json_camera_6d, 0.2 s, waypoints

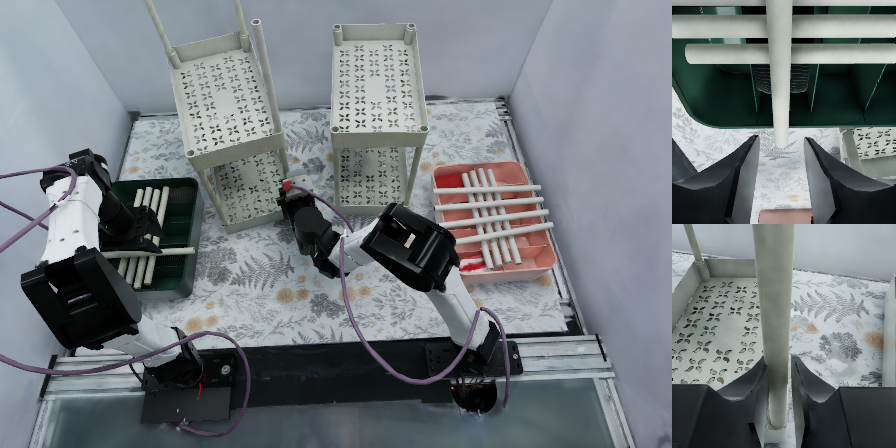R -110 -95 981, -32 -85 43, 95 -29 14, 14. L -393 40 896, 2 48 87, -5 -87 48, 34. Camera 929, -2 -49 -87
{"right": {"position": [-0.110, -0.095, 0.981], "rotation": [-0.004, -0.449, -0.894, 0.946, -0.290, 0.142], "gripper": 0.014}, "left": {"position": [-0.393, 0.040, 0.896], "rotation": [-0.999, 0.049, -0.006, -0.046, -0.874, 0.484], "gripper": 0.034}}

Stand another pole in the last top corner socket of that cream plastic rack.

{"right": {"position": [-0.110, -0.095, 0.981], "rotation": [-0.004, -0.449, -0.894, 0.947, -0.289, 0.141], "gripper": 0.000}, "left": {"position": [-0.391, 0.043, 0.899], "rotation": [-0.999, 0.051, 0.000, -0.045, -0.872, 0.487], "gripper": 0.034}}
